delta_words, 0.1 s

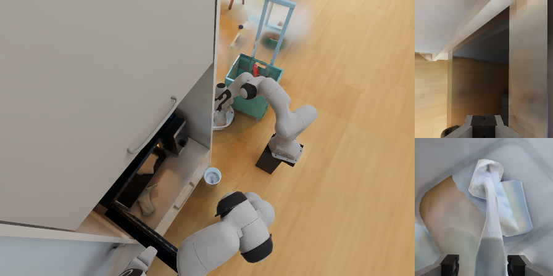R 85 1695 1084, -7 99 -13, -85 1 53, 44. L -234 1062 -48, 30 83 47, 45 -56 70, 0. Camera 1789, 0 90 43, 100 0 0

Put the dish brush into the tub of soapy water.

R left 4 away 2 ccw 1 close 44 L right 0 tipaway 0
